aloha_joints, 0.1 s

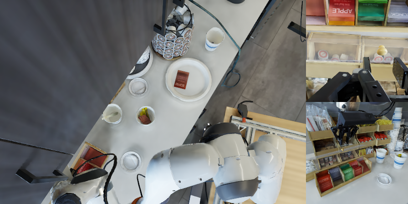R joints 0 24 27 -91 -27 129 48, 705 249 261, 35 -5 -93, 20 98 2, 35. Camera 393 120 1389, 6 -22 -97, -96 -27 0
[-0.003, 0.416, 0.463, -1.590, -0.478, 2.249, 0.833, 0.40]

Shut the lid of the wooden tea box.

[0.042, 0.483, 0.443, -1.507, -0.514, 2.191, 0.881, 0.40]
